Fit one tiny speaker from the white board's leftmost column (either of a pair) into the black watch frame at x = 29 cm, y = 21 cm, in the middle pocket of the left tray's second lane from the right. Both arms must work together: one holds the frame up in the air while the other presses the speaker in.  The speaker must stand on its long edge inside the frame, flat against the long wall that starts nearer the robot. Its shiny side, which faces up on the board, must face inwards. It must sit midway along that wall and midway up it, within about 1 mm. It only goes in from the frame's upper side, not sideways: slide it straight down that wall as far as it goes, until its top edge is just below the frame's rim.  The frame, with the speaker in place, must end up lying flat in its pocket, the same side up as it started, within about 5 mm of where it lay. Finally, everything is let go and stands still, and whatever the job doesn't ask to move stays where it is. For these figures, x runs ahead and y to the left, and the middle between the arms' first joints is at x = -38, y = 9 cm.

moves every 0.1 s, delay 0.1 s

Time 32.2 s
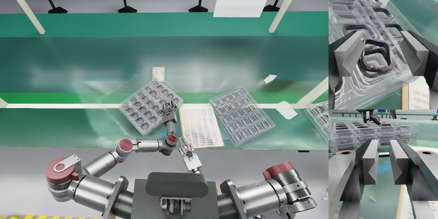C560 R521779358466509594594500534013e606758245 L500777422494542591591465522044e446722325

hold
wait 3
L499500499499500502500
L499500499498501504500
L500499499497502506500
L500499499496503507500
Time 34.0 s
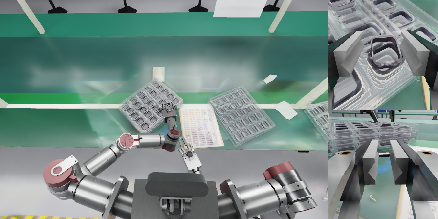C560 R521779358466509594594500534013e606758245 L499777421490554583599495515044e449713328

L501496501499502503500
L500498501
hold
hold
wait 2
L501500501500500501460
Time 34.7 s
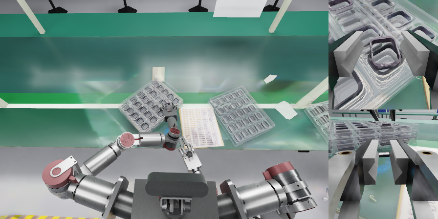C560 R521779358466509594594500534013e606758245 L499777421490555583599499513044e450710329

L501500501500500501460
L501499502501499500468
L501500503501499500487
L501501503
L501500502
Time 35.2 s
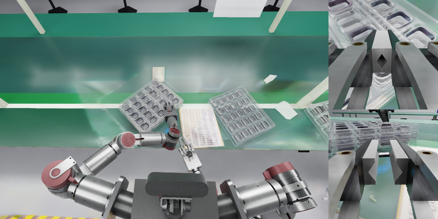C560 R521779358466509594594500534013e606758245 L500777421490555583599499513000e451708329

L500503502
L500506501
L500507501
L500508501
L500508500
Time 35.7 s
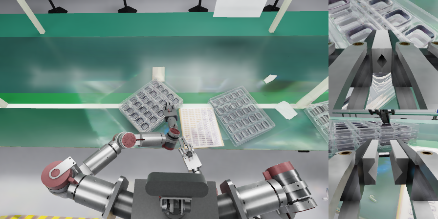C560 R521779358466509594594500534013e606758245 L500779422491555583599498511000e451708329

L499508500
L500505501500498501517
L500502501500498501517
L500501501500498501515
L499501501500498502509
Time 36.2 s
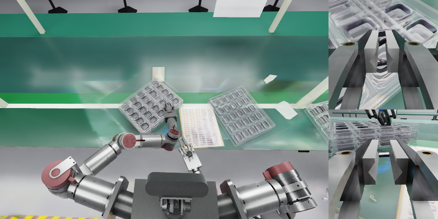C560 R521779358466509594594500534013e606758245 L500781421492555583599498511008e451709328

L500501501500498502509
L500501501500498502509
L500501500500498501509
L500501500500498501509
L500500500500498502509
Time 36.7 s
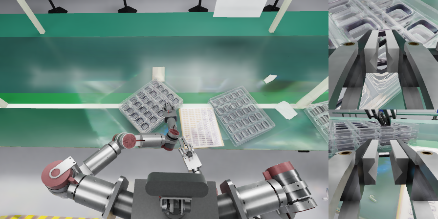C560 R521779358466509594594500534013e606758245 L500781422492555583599498511008e450708329

L501500500500498501509
L500501500500498502509
L501501500500498502509
L499494500500502500509
L498487500500504500509
L496486504500508500509
L495489506501511500509
L491493510501517500509
L489496513501522500509
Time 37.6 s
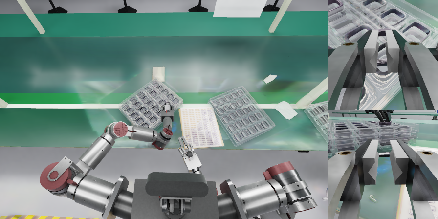C560 R521779358466509594594500534013e606758245 L500777421505555583600498496009e438700341

L485496515501525500509
L485498514501526500509
L483498515501526500509
L483499514501526501509e428505503
L483499514501525501509e435511496
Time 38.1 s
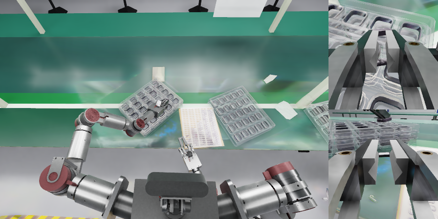C560 R521779358466509594594500534013e606758245 L497776427544554572586498450009e405696353

L483501512500524500509
L485504509500520500509
L487507507500516500509
L494513502499509500509
L497518499498502500509
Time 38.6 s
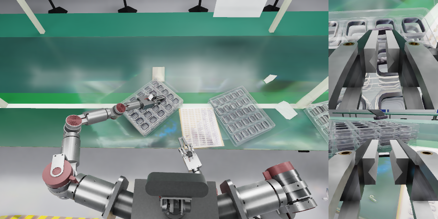C560 R521779358466509594594500534013e606758245 L491776433567553553563499422009e383706350

L501514497499500500509
L500510499500500500509
L500506499500500500509
L500503499500500500509
L500500500500500500491
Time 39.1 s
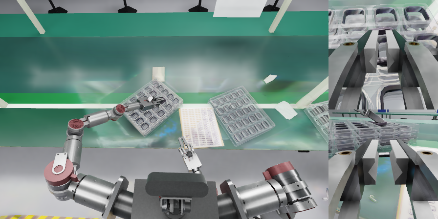C560 R521779358466509594594500534013e606758245 L491781432567553552562498421009e383712348

L500501500500500500491
hold
hold
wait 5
L501500499500500501500
L501500499500499502500
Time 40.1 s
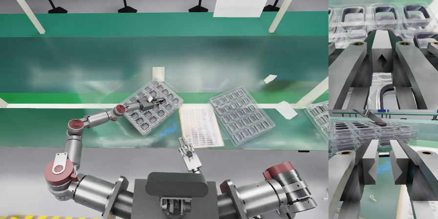C560 R521779358466509594594500534013e606758245 L491781432567554552562499421000e384712348

hold
L501498501
hold
hold
hold
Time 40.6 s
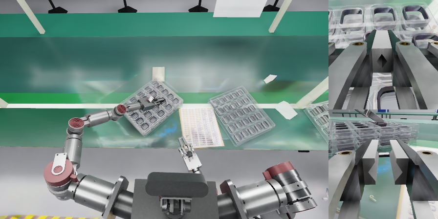C560 R521779358466509594594500534013e606758245 L492781432566554552562499422000e384710349

hold
hold
L500494500
L500488500
L500488501502499499500
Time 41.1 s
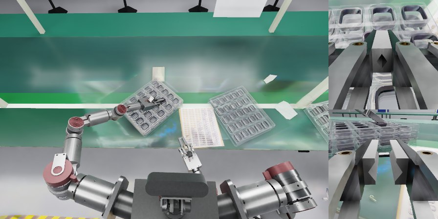C560 R521779358466509594594500534013e606758245 L492780431566555552562499422000e384709349

L500491502503498498500
L500498500503498496540
L501501499504498496540
L500506497503497496540
L502504498503497495522
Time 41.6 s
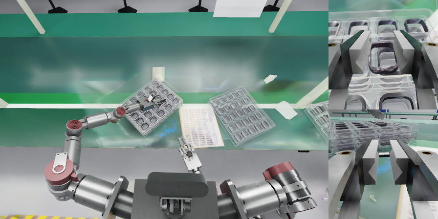C560 R521779358466509594594500534013e606758245 L492776432567547558565500424034e381714346

L502504498503498495508
L501506497502498496500
L501505497
L501503497
hold
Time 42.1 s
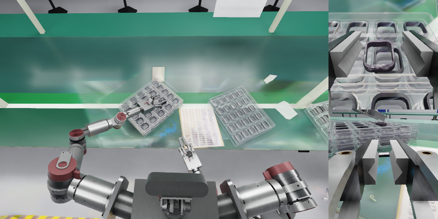C560 R521779358466509594594500534013e606758245 L492777432568541561568499426048e381726340

hold
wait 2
L500503501500499500500
L499507502
L500509500500498500500
L500510500
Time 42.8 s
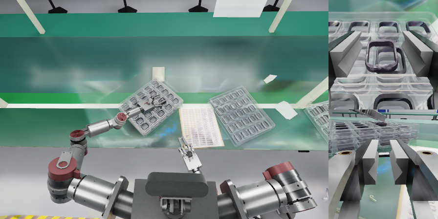C560 R521779358466509594594500534013e606758245 L492778433567540563569500427048e382727339

L500508501
L500508500500498500500
L500505499
hold
L501500500500501500460
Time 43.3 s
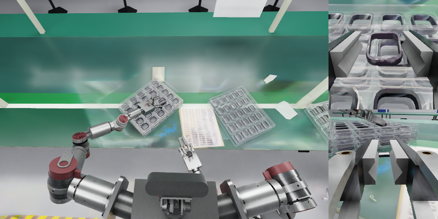C560 R521779358466509594594500534013e606758245 L491781433565540565571500429048e384730338

L501500500500501500460
L500500500500500500463
L500500499500500500463
L500500500500500500463
hold
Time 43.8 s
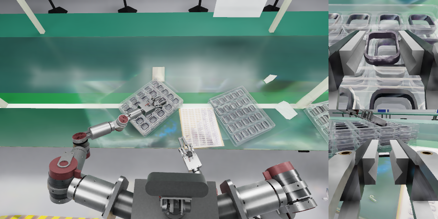C560 R521779358466509594594500534013e606758245 L492782433565540564570500429038e384730338

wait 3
L500492500
L500484500
L498480502
L498481503
L498488502
